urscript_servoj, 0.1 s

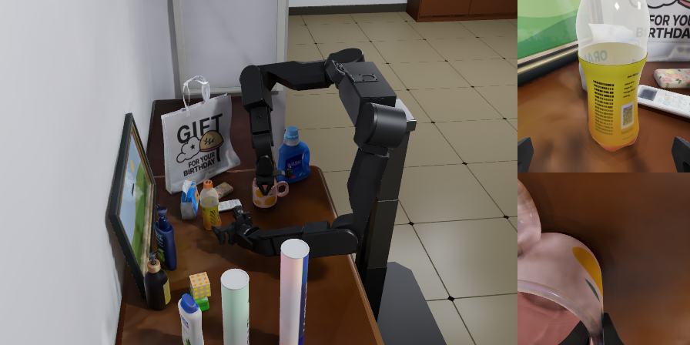R joints -72 26 120 -103 17 59 9, 302 -132 92, -1 -1 -100, 10 100 -1, 8. L joints 15 -10 -22 63 3 -36 13, 465 28 86, 61 -78 -13, -79 -62 0, 97. Camera 487 1509 1312, -8 -82 -56, -100 10 0
servoj([-1.2601, 0.4520, 2.0882, -1.8014, 0.2925, 1.0328, 0.1529]) # right
rq_move(234) # right
servoj([0.2554, -0.1816, -0.3855, 1.0924, 0.0501, -0.6237, 0.2351]) # left
rq_move(8) # left

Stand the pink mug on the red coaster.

servoj([-1.2645, 0.4573, 2.0784, -1.8400, 0.4142, 1.0636, 0.0731]) # right
rq_move(255) # right
servoj([0.2550, -0.1907, -0.3911, 1.0917, 0.0473, -0.6293, 0.2318]) # left
rq_move(5) # left
